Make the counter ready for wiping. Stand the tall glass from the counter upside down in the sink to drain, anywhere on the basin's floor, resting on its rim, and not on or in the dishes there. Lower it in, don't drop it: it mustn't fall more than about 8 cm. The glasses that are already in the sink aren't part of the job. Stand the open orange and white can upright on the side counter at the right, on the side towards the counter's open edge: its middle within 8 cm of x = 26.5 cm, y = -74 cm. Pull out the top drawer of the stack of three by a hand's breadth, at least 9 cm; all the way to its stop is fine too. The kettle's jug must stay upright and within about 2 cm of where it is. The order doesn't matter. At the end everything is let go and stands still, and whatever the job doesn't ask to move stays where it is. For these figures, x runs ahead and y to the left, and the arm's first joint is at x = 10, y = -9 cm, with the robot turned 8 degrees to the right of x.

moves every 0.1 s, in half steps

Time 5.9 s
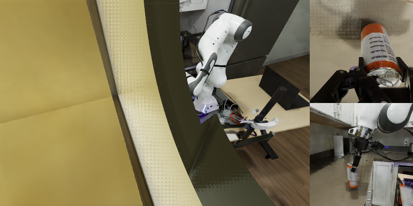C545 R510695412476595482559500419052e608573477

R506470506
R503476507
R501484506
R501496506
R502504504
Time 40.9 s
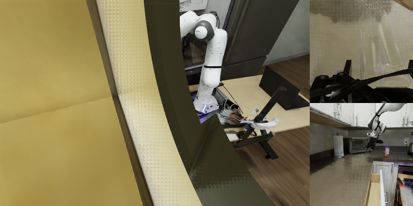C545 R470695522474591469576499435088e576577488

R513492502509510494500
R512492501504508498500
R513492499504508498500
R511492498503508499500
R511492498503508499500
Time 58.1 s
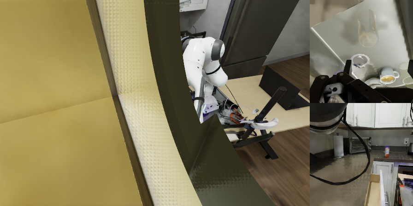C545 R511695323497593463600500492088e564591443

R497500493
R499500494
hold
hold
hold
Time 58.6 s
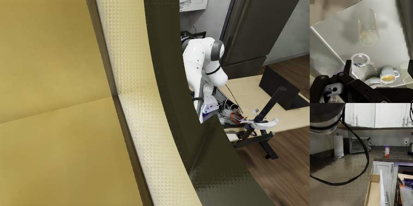C545 R511695322497593462600500492088e563591443

hold
hold
hold
hold
hold
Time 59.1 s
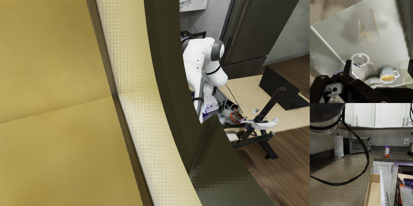C545 R511695322497593462600500492088e563591443

done
